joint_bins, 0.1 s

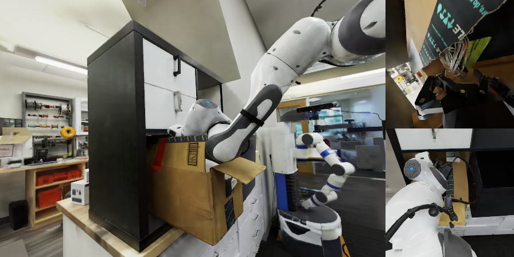R joints 19 34 -20 -98 -31 169 -17, 815 36 210, 65 -21 -73, -55 53 -65, 85. Camera 367 522 356, 57 -82 6, -82 -57 -5

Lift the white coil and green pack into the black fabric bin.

130 131 125 130 128 128 131 245
